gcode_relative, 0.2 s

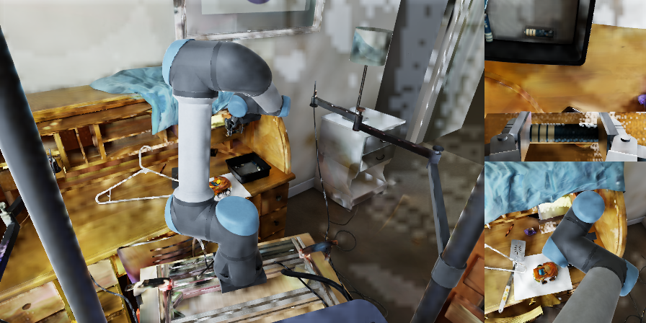R 598 -149 226, 38 12 -92, -29 96 1, 46. Camera -622 163 816, 83 -23 -51, -27 -96 0

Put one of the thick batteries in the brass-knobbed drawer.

G91 G1 X27.6 Y14.7 Z28.2 A0.5 B-2.2 C0.3 S5.7
